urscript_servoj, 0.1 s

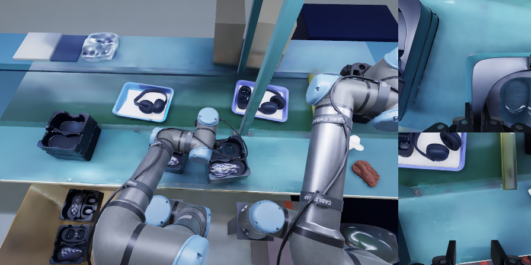R joints -104 -71 -96 -94 92 -7, 341 -420 421, 18 -2 -98, -11 -99 0, 42. L joints -99 -74 -135 -63 90 -20, 293 27 127, -1 0 -100, 18 -98 0, 11. Camera -96 33 1068, 46 3 -89, 5 -100 -1
servoj([-1.8097, -1.2322, -1.6842, -1.6471, 1.6116, -0.1306]) # right
rq_move(131) # right
servoj([-1.7363, -1.2950, -2.3588, -1.0925, 1.5774, -0.3427]) # left
rq_move(223) # left

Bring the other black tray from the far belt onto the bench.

servoj([-1.6107, -1.2199, -2.2779, -1.2397, 1.5789, -0.3033]) # left
rq_move(255) # left
